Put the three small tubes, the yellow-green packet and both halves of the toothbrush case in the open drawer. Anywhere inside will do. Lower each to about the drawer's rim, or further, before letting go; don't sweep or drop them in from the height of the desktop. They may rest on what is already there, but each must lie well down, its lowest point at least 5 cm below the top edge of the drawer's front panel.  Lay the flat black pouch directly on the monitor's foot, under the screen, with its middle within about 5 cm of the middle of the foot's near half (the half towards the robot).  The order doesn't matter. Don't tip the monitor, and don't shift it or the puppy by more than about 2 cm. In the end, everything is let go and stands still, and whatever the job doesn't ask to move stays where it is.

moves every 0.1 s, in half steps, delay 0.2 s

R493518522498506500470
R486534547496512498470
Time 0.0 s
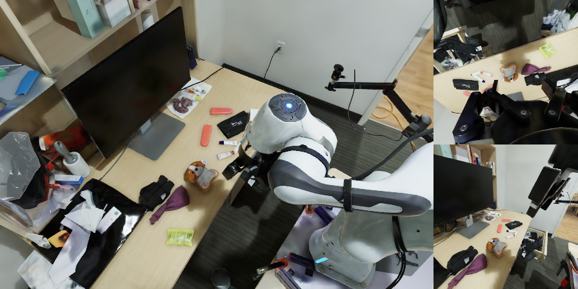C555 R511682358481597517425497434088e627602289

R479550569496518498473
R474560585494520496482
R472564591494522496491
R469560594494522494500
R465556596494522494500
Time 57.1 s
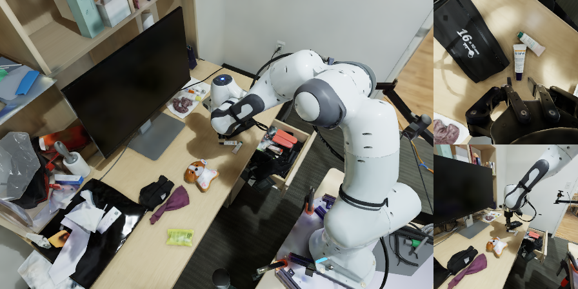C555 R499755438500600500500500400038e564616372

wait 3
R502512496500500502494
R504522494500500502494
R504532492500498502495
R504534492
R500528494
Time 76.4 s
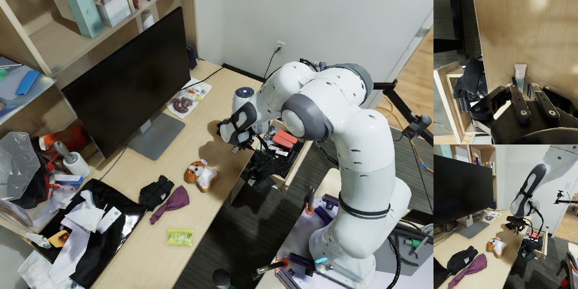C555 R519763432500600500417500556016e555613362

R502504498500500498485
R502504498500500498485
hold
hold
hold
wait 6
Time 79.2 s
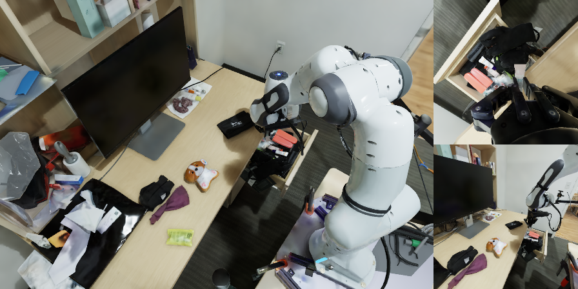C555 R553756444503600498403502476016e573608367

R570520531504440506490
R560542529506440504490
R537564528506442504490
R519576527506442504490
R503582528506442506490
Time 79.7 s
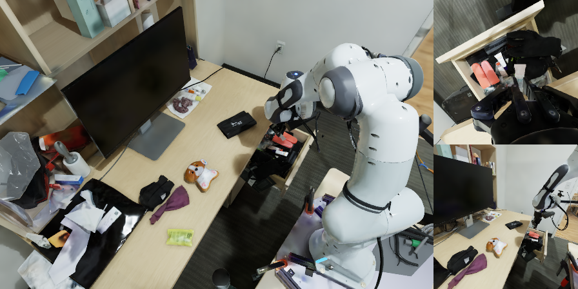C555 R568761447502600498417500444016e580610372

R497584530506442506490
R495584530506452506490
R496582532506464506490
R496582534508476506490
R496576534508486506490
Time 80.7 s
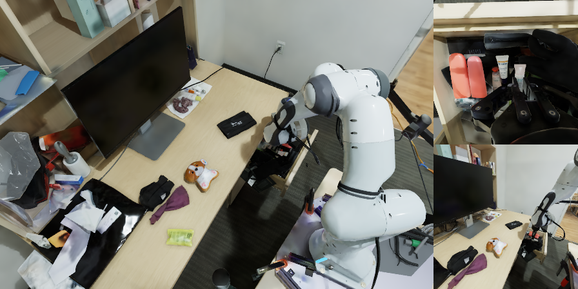C555 R569795446502600497444498417016e580633390

R500514534508496506490
R500508534508496506490
R500504534508496506490
R500500532508496506490
R500500532510496505490
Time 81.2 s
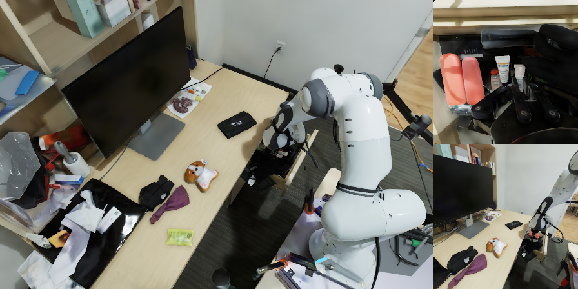C555 R569801446502600496444498417016e580639392

R500498532510496505490
R500494532508496506490
R500488532508496504490
R502484532508496504490
R501482530508496504490
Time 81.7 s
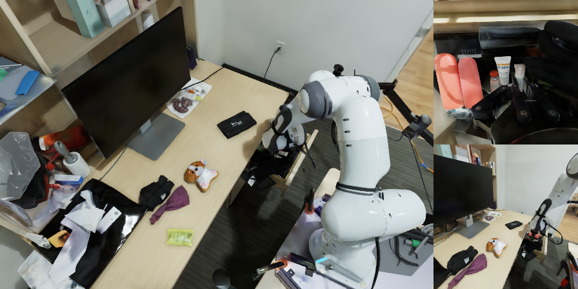C555 R569805446502600497444498417016e580642393

R501482528508496504490
R501482528508496504490
R501484524506496504490
R501486516
R498488506
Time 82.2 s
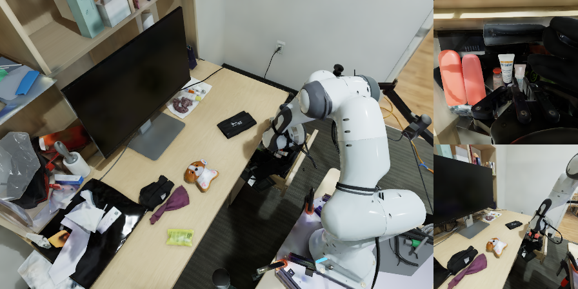C555 R569804449501600500445500416016e580642394

R496490500
R496492498
R498494496
R500494494
R500496494
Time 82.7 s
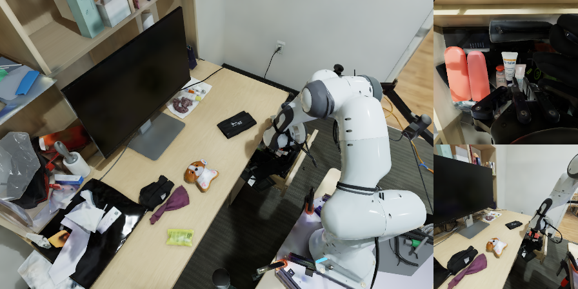C555 R569803451500600501446501416016e582642394

R502498492
R502498492
R502498492
R502498496
hold
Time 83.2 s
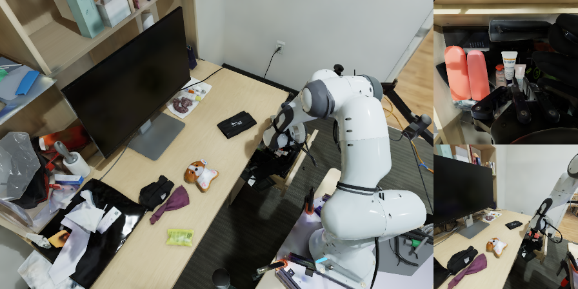C555 R569803451500600501446501416016e582641394

hold
hold
hold
R500502500500500500523
R500500500500500500523
R500500500500500500523
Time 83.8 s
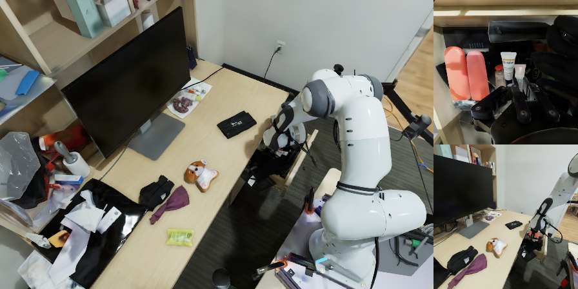C555 R569802450500600501446500416016e582641393

R500500500500500500514
R500500500500500500506
hold
hold
hold
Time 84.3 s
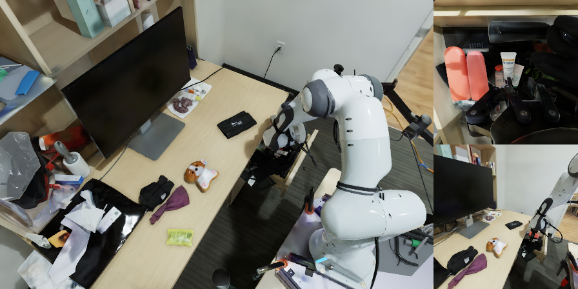C555 R569802450500600501446500416038e582641393

hold
hold
hold
hold
R504472498
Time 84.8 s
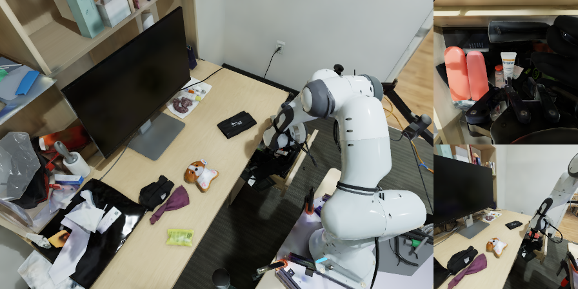C555 R569802450500600501446500416038e582640393

R506442498
R508394494
R509358490
R509358486496514502500
R509372482496528504500
R507396478496544506500
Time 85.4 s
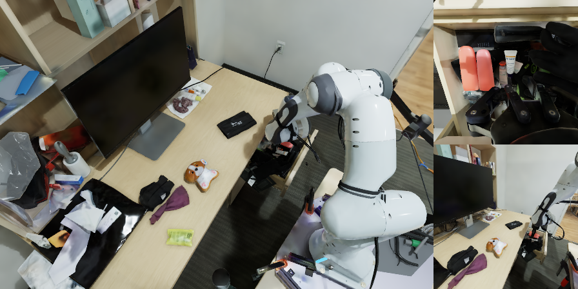C555 R570790452500600502445502416038e583632389

R501416476496554506500
R495428478496560508500
R491430482496562508500
R485430487496562510500
R480428491496562510500
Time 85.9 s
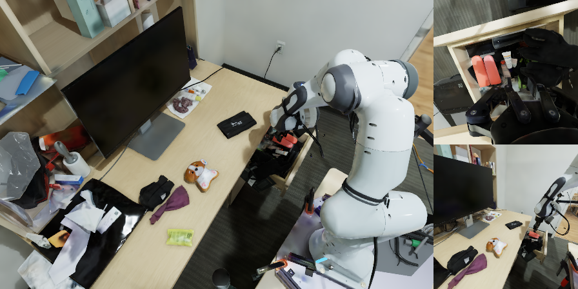C555 R572771451497600503426500433038e586617379

R468430494496562510500
R460432494496562508500
R446442497496562508500
R436452499496562508500
R430464501496562508500
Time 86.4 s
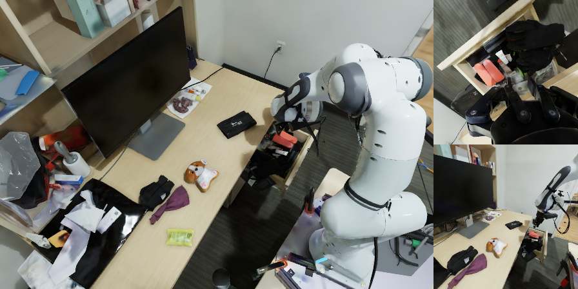C555 R570759451493600504407495463038e585609372

R428474504496564508500
R428484506498564508500
R428492510498564508500
R427496516498562508500
R425498522500562508500
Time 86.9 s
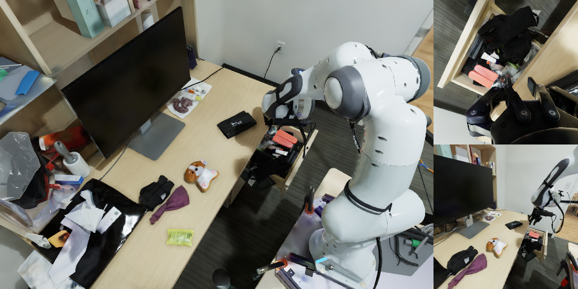C555 R557753450490599506401490503038e580606367

R425500528502564508500
R423502532502564508500
R424506534502564508500
R422510536502564508500
R422512536502564508500
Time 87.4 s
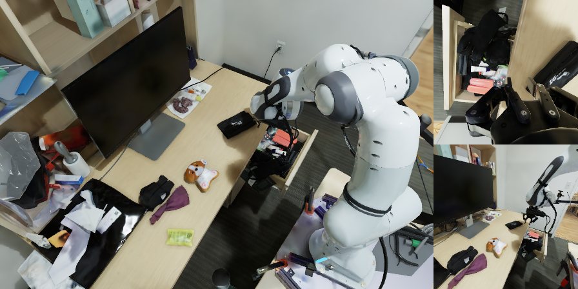C555 R544751451489599509409486538038e573607365

R424514536502562508500
R442516533504546506500
R448516533504540504500
R454516532502538504500
R454514532502538504500
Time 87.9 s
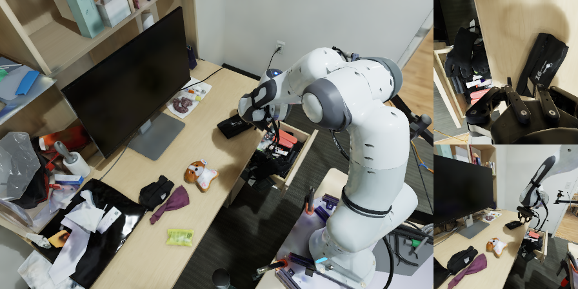C555 R534750453488599513424483563038e567608364

R455512530502534504500
R459512528504528504500
R463512526502526504500
R465512526502524504500
R465512526504524504500
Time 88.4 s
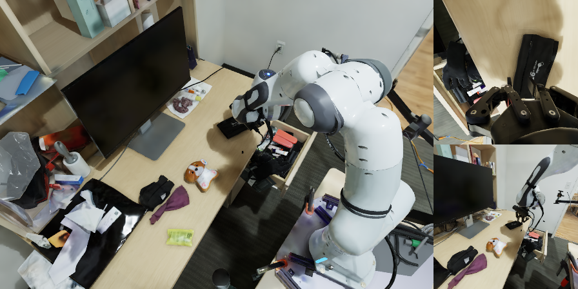C555 R528751454489598515437482576038e562610364

R465512524504524502500
R469512524504518502500
R475512521504514502500
R481512521502510502500
R485512523502508502500
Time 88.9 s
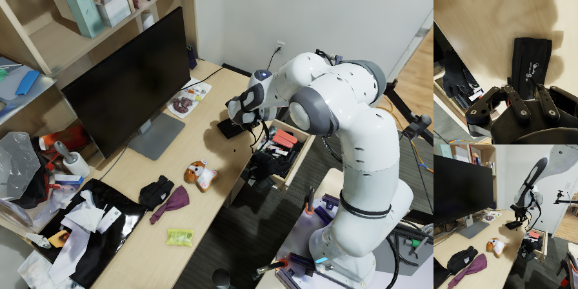C555 R526751455490598516444481581038e560611364

R485510523502508502500
R483510521502506502500
R485510517
R489510511
R492506506
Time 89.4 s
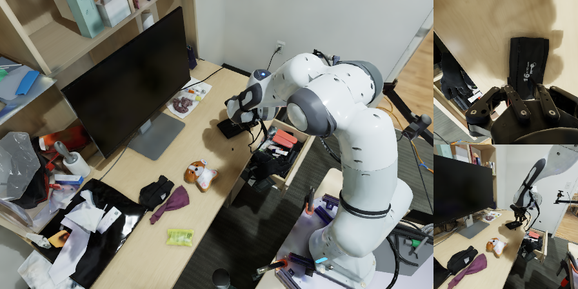C555 R525751456489598516446480582038e559612364

hold
hold
R504496500
R504496498
R502496496
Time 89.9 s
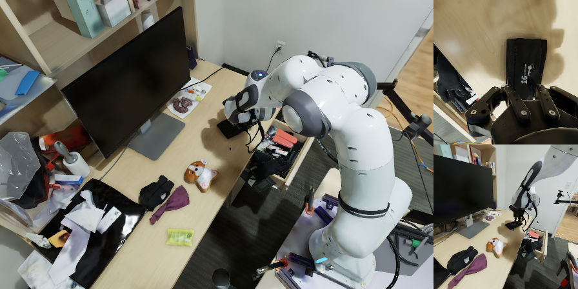C555 R523753458490598517447480583038e557614365

R502496496
R502498494
R502498494
R502498494
R502498494
R502512492500498500517
R502524490500498500517
R502532490500496500515
R500534494500496500506
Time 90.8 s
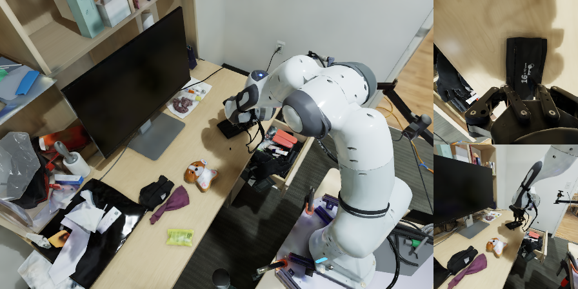C555 R523753458490598517447480583045e557614365

R500534500
R502532504
R502530506
R500526506
R498526508
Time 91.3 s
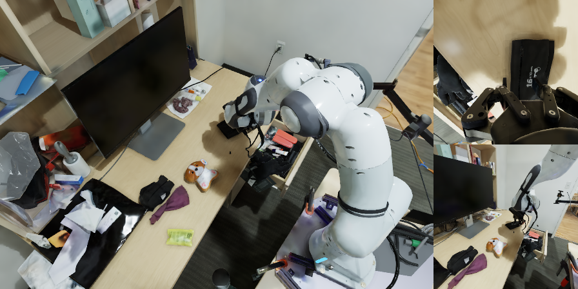C555 R524757456490598517447480583055e556615366

R498526508
R496522508
R496518510
R496514510
R497510512
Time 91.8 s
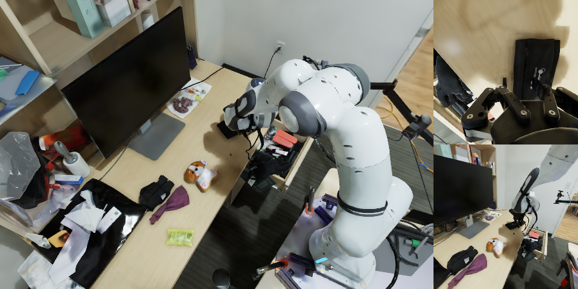C555 R524760455490598517447480583055e556617367

R497510512
R497510512
R497510512
R496508508
R496504506
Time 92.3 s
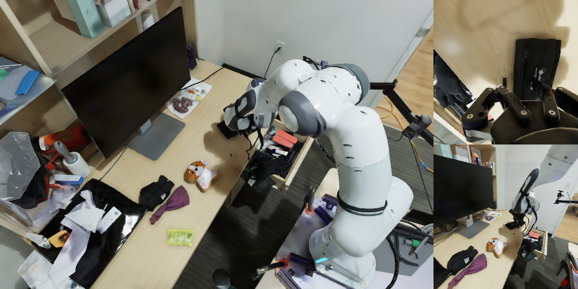C555 R524761456490598517446480582055e556617368

R496502502
hold
hold
hold
hold
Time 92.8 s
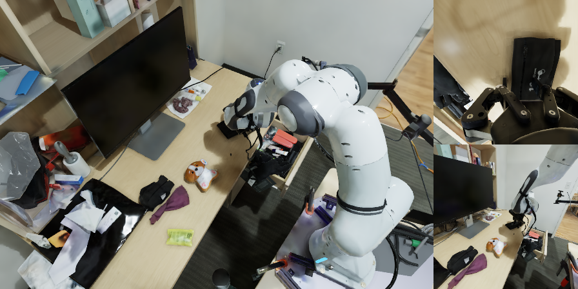C555 R523762457489598517446480582055e556618369

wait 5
R502500498500500500460
R502502498500500500460
R502502498500500500460
R502502498500500500460
R502502498500500500466
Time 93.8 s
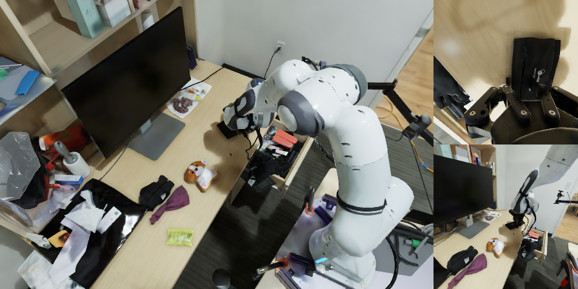C555 R523762457489598517446480582034e556618369

R502502498500500500475
R502502498500500500475
R502502498500500500475
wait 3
R498472496500496500490
R494442496500490500490
R468432492500486500490
R443426483498484500490
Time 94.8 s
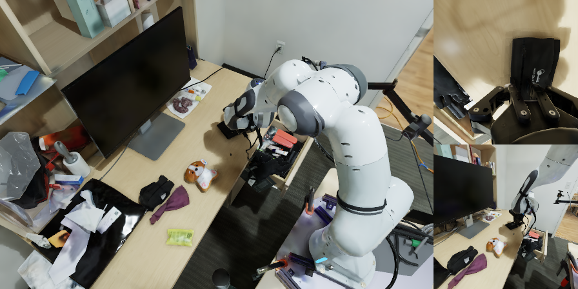C555 R523761457489598517446479581026e556618369

R422444470496482498490
R410464466496482496490
R406480471496482494490
R407490477496484494490
R407494483496486494490
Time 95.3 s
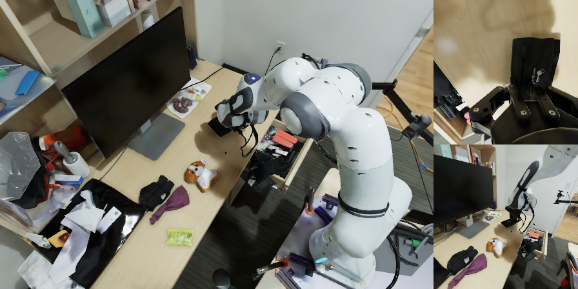C555 R509753454485597517437477574026e554615364

R407498489498488494490
R405500491498488494490
R403502491498488494490
R401502491498488494490
R401502491498488494490
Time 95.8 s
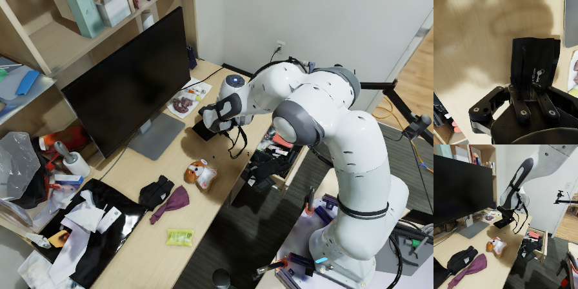C555 R493751450483597516430477567025e550616362

R401502491498488494490
R399502491498488494490
R400502493498488492490
R400502493498488492490
R400504493500488492490
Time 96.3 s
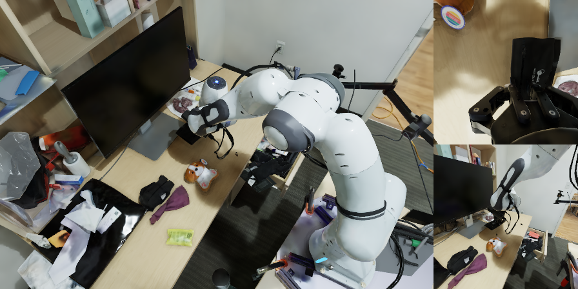C555 R475751446481597514423477560025e544621361

R400504493500488492490
R400504493500488492490
R400504495500488492490
R428502502500492492490
R436506503502494492490
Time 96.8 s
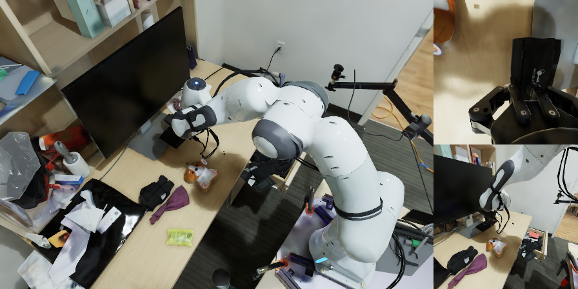C555 R455752441480597511417477551025e537628361

R442510505502496492490
R444512503502498492490
R454510502500500492490
R464516506502502492490
R474518509502502492490
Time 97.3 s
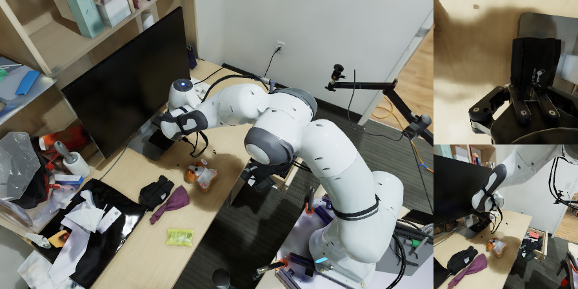C555 R445753440479597510415477547025e533635361

R480520509502502492490
R484520509502502492490
R484518507502502492490
R484516507500504492490
R484514505500504492490
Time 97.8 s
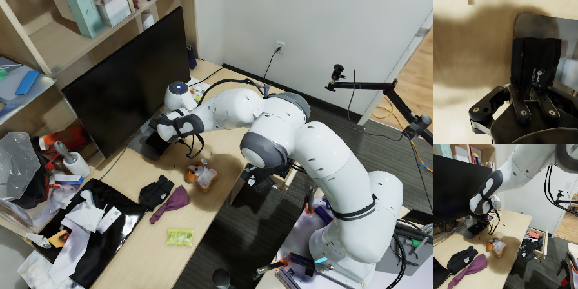C555 R442757441479597510415477547025e531639362

R484512505500504492490
R488506505502502492490
R492502504502502492490
R494500504502502492490
R494498502502502492490
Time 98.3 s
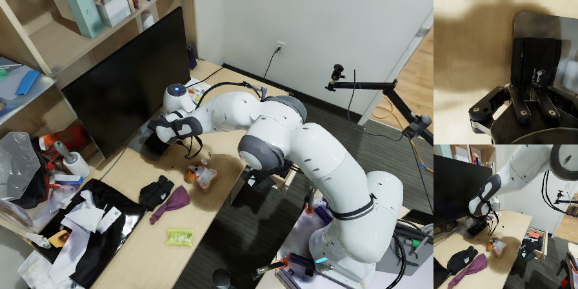C555 R440760441479597510415477547025e530643363

R496498502502502492490
R496498502502504494490
hold
hold
hold
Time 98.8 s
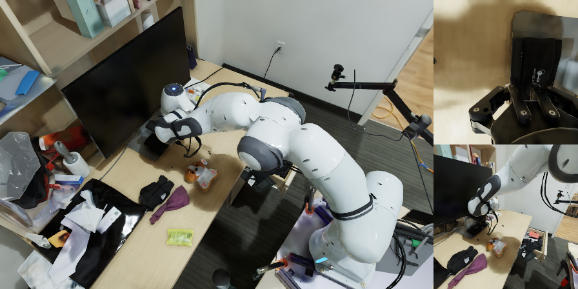C555 R439759442482598510414479547025e530644363

hold
hold
hold
hold
R502500498498500500540
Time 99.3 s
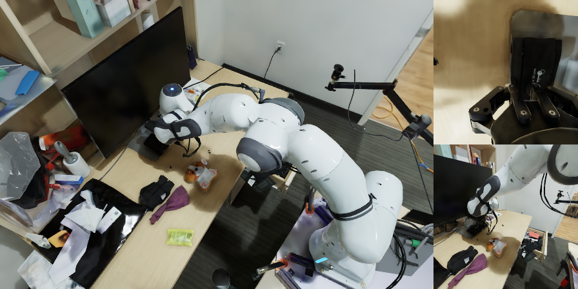C555 R439759442483598511415480548025e529645363

R500500498498500500540
R500500498498500500540
R500500498500500500540
R500500500500500500538
R500500500500500500530
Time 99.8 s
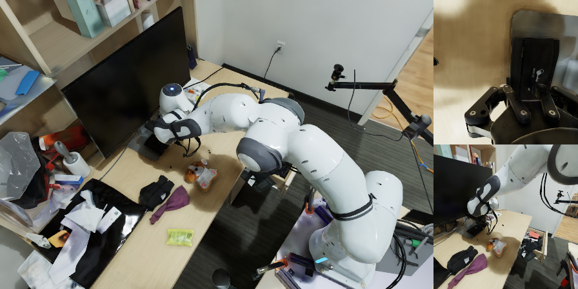C555 R440759442483598511415480548050e529645363

R500500500500500500521
R500500500500500500512
hold
hold
hold
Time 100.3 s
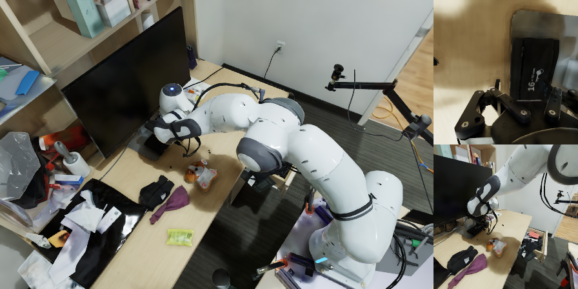C555 R440759442483598511415480548080e530643362

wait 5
R508472496
R516442491
R524416469
R537398444
R544416414498484498500
R549442391498470494500
R550470381500456492500
